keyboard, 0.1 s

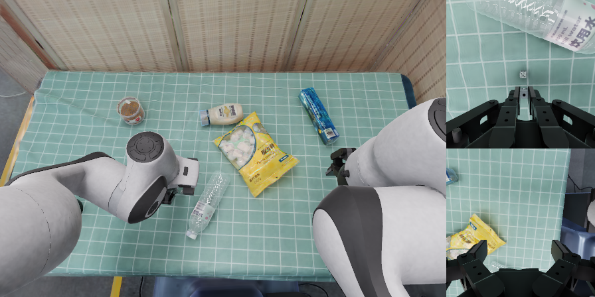R 220 550 117, 0 100 1, 3 1 -100, 85. L -159 795 194, -2 100 0, -9 0 -100, 11. Camera 860, -1 93 37, 100 2 0

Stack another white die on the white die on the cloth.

L> d1 f3 x10
